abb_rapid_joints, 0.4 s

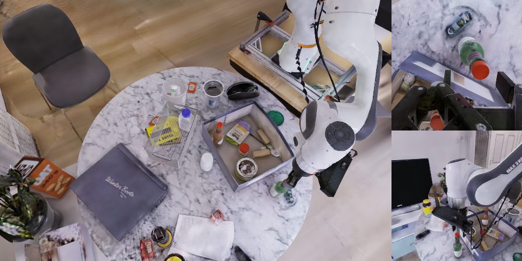R joints 25 27 10 -108 -7 134 119, 521 358 196, -1 0 -100, 99 17 -1, 61. Camera 953 323 1073, -31 -34 -89, -73 68 0
MoveAbsJ [25.0,26.6,10.2,-107.8,-7.3,133.6,119.0], vmax, fine, tool0;
g_MoveTo 60.6;

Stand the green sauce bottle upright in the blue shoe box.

MoveAbsJ [25.3,31.5,9.4,-107.0,-8.6,138.1,120.1], vmax, fine, tool0;
g_MoveTo 59.6;
